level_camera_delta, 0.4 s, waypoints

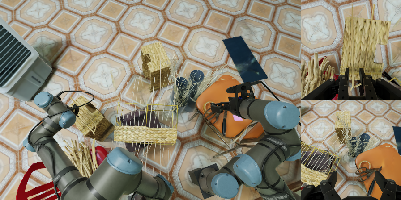R 327 695 252, -14 87 47, 95 -2 31, 87. L -476 970 247, 0 100 0, 61 -1 79, 28. Camera 1487, 0 94 35, 100 0 0

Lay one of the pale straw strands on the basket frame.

L470572521500499500501
